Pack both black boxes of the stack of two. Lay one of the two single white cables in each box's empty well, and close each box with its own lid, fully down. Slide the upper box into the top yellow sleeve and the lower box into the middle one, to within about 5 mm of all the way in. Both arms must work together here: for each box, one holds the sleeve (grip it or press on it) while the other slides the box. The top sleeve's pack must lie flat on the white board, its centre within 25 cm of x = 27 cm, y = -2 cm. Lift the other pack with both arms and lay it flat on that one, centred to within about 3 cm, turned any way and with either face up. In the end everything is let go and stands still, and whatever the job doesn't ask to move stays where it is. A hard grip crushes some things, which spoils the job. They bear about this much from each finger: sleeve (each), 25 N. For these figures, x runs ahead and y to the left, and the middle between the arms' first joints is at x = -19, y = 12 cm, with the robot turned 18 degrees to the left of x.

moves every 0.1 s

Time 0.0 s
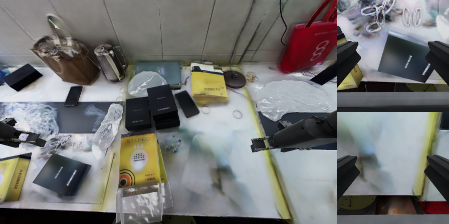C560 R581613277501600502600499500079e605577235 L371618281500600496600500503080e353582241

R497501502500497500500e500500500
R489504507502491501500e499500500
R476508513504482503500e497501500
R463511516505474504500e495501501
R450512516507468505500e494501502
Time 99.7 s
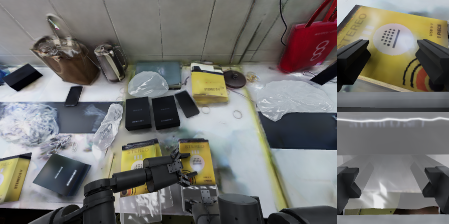C560 R528654239500598518600499502049e596576238 L523642269574563524530500405060e401604210

R499500513508499500500
R499501511507499500500
R499501506504500500500
R499501506504500501500e498492507
R499501507505500501500e497490508
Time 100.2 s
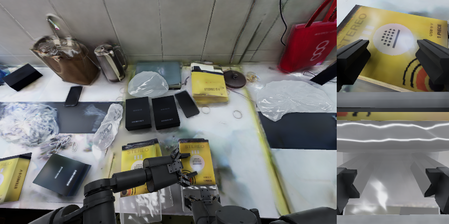C560 R528654244499596529600500503049e595574240 L523642269574563524530500405060e401604210

R500500509505499500500
R500500507505500500500
R499500506504500500500
R499500505504499500500e495493506
R500501505504500500500e495491508
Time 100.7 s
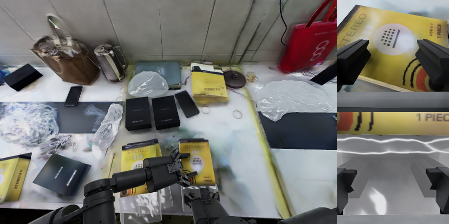C560 R528654247499593536600500503049e594572242 L523642269574563524530500405060e401604210

R500500505
R499500504
R499500504
R500500503e498490507
R500500503e498488508
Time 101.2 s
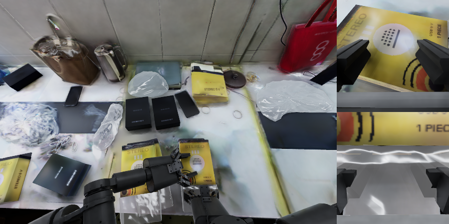C560 R527654249499593538600500503049e592569244 L523642269574563524530500405060e401604210

R500499504
R500500503
R500500502
R500500503e498490506
R500500503e497488507
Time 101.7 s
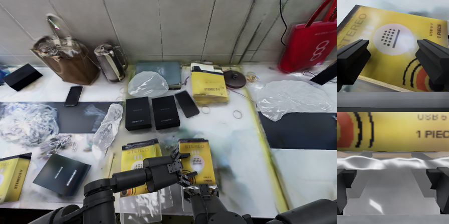C560 R528654250499593537600500502049e592566246 L523642269574563524530500405060e401604210

R500499503
R500500502
R500500503
R500500503e497491505
R500500503e496489506
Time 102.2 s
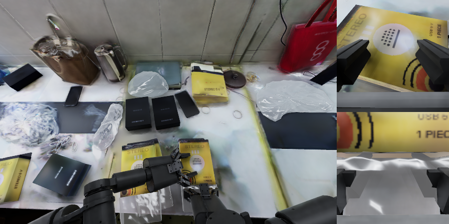C560 R527655250499593537600500502049e591563248 L523642269574563524530500405060e401604210

R500499505
R500499504
R500500502
hold
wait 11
R500499495496499500500 L498495499500500500491
